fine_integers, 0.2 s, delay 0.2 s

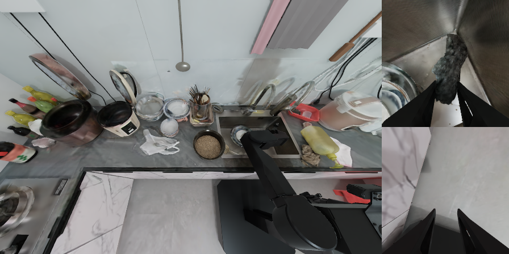R 147 -530 -519, 12 -31 -94, -94 -34 0, 43. L 615 -78 -93, 38 -17 -91, -42 -91 -1, 40. Base. Camera 218 569 756, 50 1 -87, 0 -100 -1
14712,-53024,-51881,23944,-16733,4168,4344,61485,-7821,-9335,29221,-6435,6296,4033,0,0,0

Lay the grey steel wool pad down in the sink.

14724,-53026,-51872,23925,-16736,4170,4357,61552,-7932,-10627,29203,-6447,6320,2978,0,0,0
